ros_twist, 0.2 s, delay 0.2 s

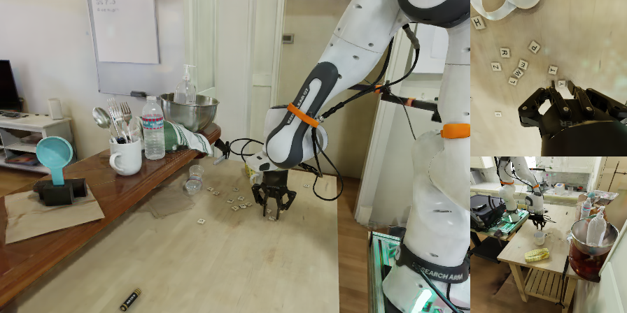R 391 -123 19, 0 0 -100, -100 -3 0, 39. Camera 209 639 517, 36 -86 -37, -92 -40 4

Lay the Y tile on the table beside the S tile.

twist: {linear: {x: 0.001, y: 0.000, z: -0.014}, angular: {x: 0.00, y: 0.00, z: 0.00}}
gripper: {position: 0.039}
